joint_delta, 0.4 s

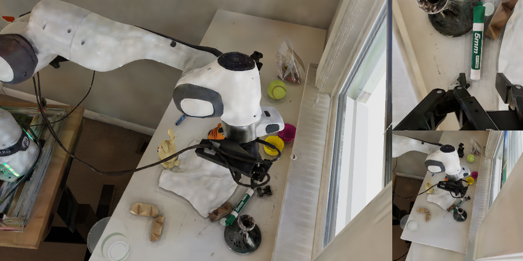R joints 1 37 -18 -71 0 119 -69, 764 -190 80, 16 -22 -96, -82 51 -25, 42. Camera 656 -590 822, -3 60 -80, 100 5 0

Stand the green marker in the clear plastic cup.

R498504502505501499497501
